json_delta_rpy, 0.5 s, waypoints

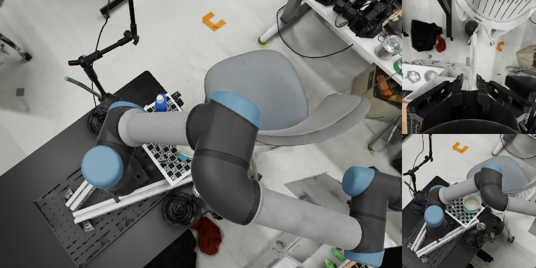R 576 -556 242, 0 1 -100, 99 12 0, 32. Camera 157 -263 1160, 16 21 -97, 79 -61 0

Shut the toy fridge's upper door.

{"arm": {"position": {"x": -33.0, "y": -8.4, "z": 1.1}, "rotation": {"roll": -0.2, "pitch": 0.4, "yaw": 13.3}, "grip": 0.37}}
